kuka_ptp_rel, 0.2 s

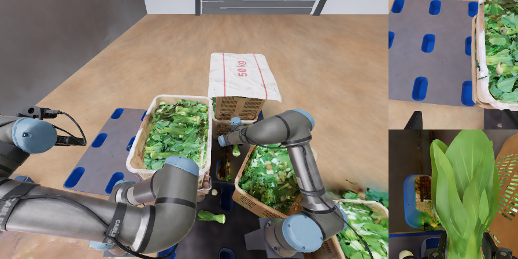R joints -69 -143 -93 -43 84 27, 637 -313 358, -8 -17 -98, -8 -98 18, 42. L joints -6 -43 -104 -118 63 85, 270 500 978, 48 1 -88, -2 -100 -2, 88. Camera -63 6 1452, 64 3 -77, 1 -100 -3

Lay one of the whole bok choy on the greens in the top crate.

R: PTP_REL {A1 0.79, A2 7.12, A3 -2.94, A4 -3.27, A5 1.19, A6 -3.95}
R: GRIP(3.6)
L: PTP_REL {A1 -0.31, A2 -4.09, A3 2.14, A4 2.10, A5 0.03, A6 -0.35}
